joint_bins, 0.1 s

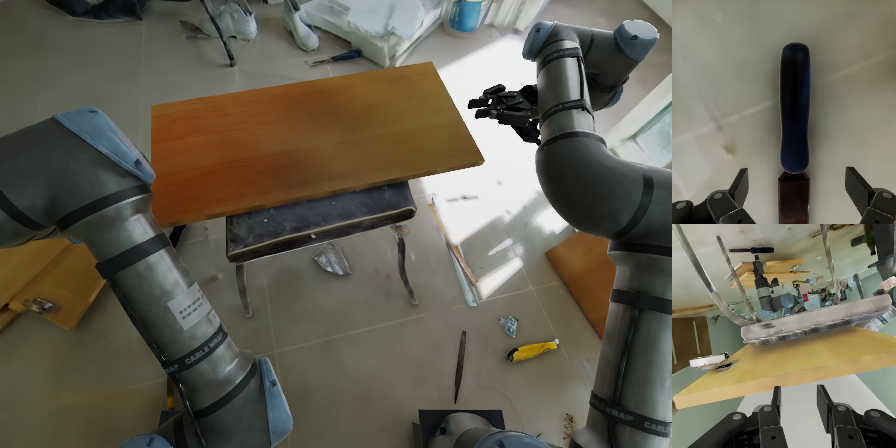R joints -105 -157 -27 -177 155 12, 673 -320 468, -17 99 0, -96 -17 22, 36. L joints -56 -147 -93 -30 90 -138, 618 497 58, 0 0 -100, 15 99 0, 87. Camera 104 2 1027, 45 -1 -89, 0 -100 1

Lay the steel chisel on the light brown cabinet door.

128 128 128 128 128 128 105 128 124 129 131 128 128 255
